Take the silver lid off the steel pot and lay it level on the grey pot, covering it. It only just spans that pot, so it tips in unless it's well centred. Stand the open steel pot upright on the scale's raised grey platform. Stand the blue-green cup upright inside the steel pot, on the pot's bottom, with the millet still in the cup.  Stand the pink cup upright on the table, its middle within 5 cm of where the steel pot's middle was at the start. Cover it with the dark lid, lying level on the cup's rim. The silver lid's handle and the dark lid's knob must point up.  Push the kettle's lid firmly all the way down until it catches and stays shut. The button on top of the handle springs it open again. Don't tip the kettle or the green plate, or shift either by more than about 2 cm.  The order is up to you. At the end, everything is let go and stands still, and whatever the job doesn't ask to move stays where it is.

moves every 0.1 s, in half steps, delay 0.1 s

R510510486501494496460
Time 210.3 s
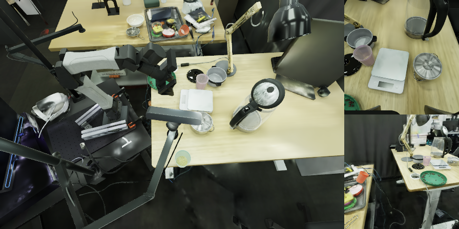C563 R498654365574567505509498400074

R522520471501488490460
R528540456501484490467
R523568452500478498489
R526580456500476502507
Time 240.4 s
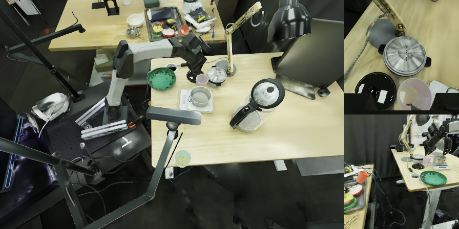C563 R535680414567572518536489407028

R500494502
R500494502
R502494502
R502494502
R502494502
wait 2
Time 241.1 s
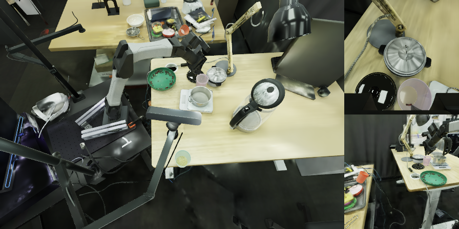C563 R536679414568571518536489407028

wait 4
R507518505500498500500
R516536512
R524554515
R524570515
R524566511
R523558509
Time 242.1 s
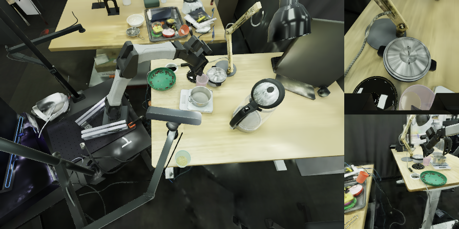C563 R540686416568571518536489407028

R515536504
R508518501
R506502499
R506498499
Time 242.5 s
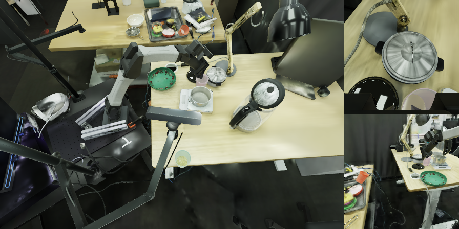C563 R541692417567572518536489407028

R506498499
hold
R502502498500498500472
R500502498500498502472
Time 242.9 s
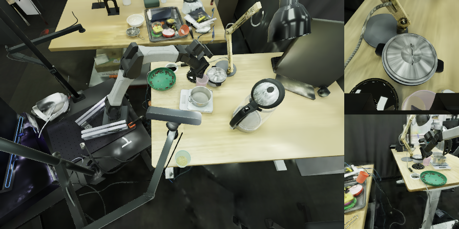C563 R542692417567572518536489407021

R500502500500498502487
hold
hold
hold
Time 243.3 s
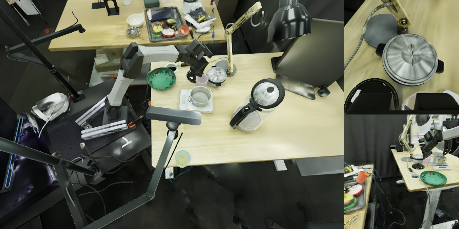C563 R542692418567571519537489408004

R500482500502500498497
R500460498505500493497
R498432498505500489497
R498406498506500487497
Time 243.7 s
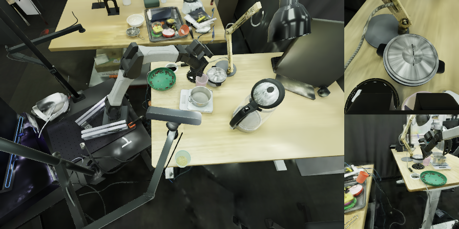C563 R541692418567572519537490408004

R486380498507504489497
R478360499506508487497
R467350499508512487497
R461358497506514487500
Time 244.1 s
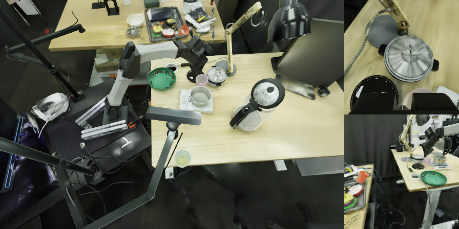C563 R539683417565573518537490408000

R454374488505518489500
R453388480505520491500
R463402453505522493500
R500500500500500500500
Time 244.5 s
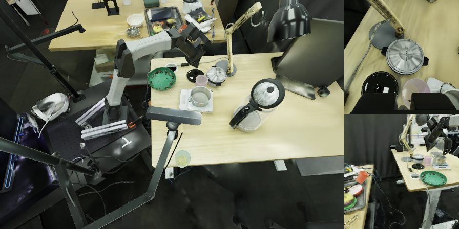C563 R531669414565575514532489406000

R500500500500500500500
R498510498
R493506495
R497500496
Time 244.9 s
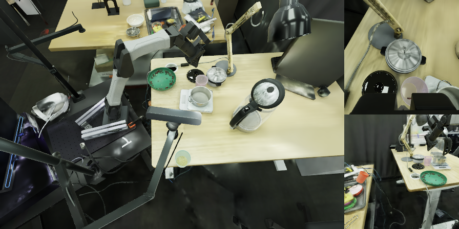C563 R532669414566574514532489406000

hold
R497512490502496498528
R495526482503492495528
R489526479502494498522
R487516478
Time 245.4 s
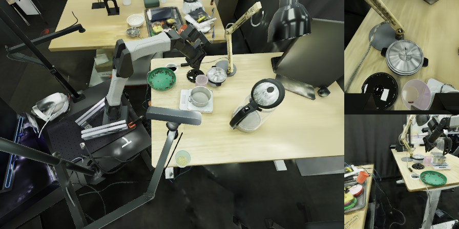C563 R532675414565574516534489407030

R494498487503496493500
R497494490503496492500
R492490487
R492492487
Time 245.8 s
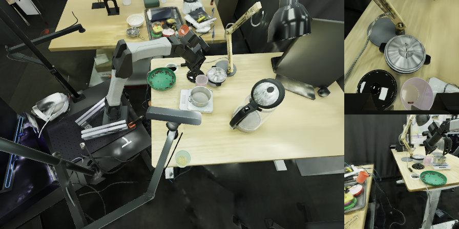C563 R533678414566573517536489407029

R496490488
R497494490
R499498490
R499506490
